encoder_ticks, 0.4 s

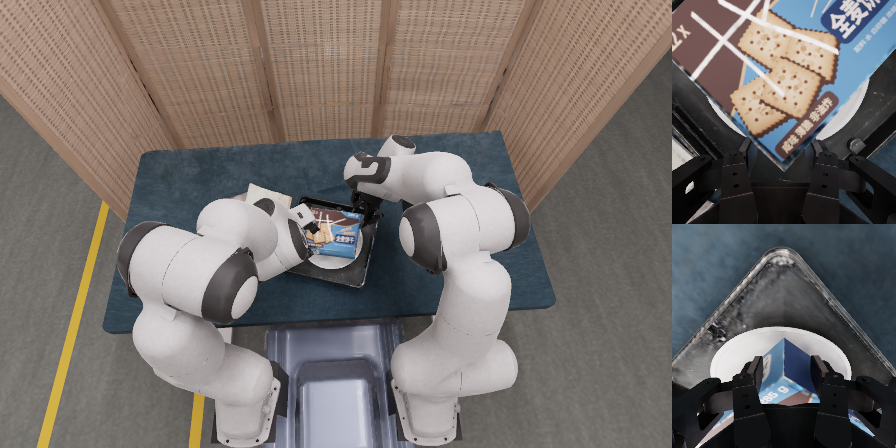R joints 2 20 10 -125 26 135 5, 499 -82 87, -19 34 -92, -85 -53 -2, 43. L joints -17 4 -9 -156 -49 170 35, 402 94 80, 15 -23 -96, -84 -54 -1, 43. Camera -126 -23 1209, 47 1 -88, -1 -100 -2
2067,2280,2166,622,2342,3586,2100,43,1854,2091,1949,271,1491,3986,2442,43

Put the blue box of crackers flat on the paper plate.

2070,2296,2176,610,2355,3618,2085,43,1857,2131,1937,294,1439,4012,2486,43
